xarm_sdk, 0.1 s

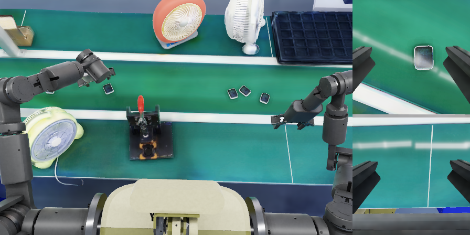R 401 -424 141, 2 -1 -100, -1 -100 1, 78. L 616 345 77, 28 12 -95, 41 -91 1, 78. Camera -31 9 1236, 39 0 -92, 2 -100 1
right.set_servo_cartesian([401.0, -423.6, 140.9, 179.7, -1.1, -0.3])
right.set_gripper_position(850)
left.set_servo_cartesian([616.5, 344.5, 77.3, 179.6, -17.5, 24.2])
left.set_gripper_position(850)

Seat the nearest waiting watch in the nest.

right.set_servo_cartesian([400.7, -423.4, 140.9, 179.7, -1.1, -0.3])
left.set_servo_cartesian([616.2, 317.7, 52.3, 179.6, -17.8, 24.2])
